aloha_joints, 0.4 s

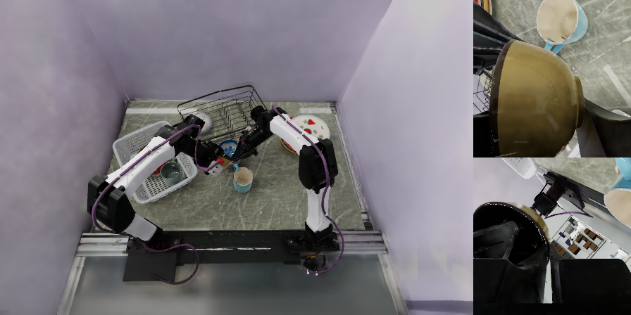R joints 26 117 99 -66 -57 46, 273 2 198, -33 77 -54, -43 -64 -64, 5. L joints -31 87 76 -55 35 97, 270 64 198, -1 -67 -74, -70 54 -48, 54. Camera -178 3 969, 51 -2 -86, -1 -100 1
[-0.535, 1.513, 1.326, -0.966, 0.612, 1.699, 0.59, 0.452, 2.049, 1.721, -1.154, -1.001, 0.809, 0.06]

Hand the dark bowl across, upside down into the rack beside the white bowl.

[-0.533, 1.511, 1.327, -0.949, 0.622, 1.707, 0.14, 0.457, 2.054, 1.729, -1.168, -1.015, 0.800, 0.19]
